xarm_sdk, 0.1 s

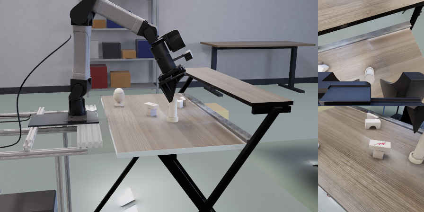R 339 -105 93, 44 -14 -89, -29 -96 0, 65. Camera 21 -1400 382, 20 95 -24, 98 -21 0
arm.set_servo_cartesian([339.5, -104.6, 92.8, -180.0, -27.4, -17.1])
arm.set_gripper_position(742)

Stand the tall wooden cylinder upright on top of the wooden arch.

arm.set_servo_cartesian([346.7, -106.6, 80.7, -179.8, -28.7, -17.7])
arm.set_gripper_position(740)
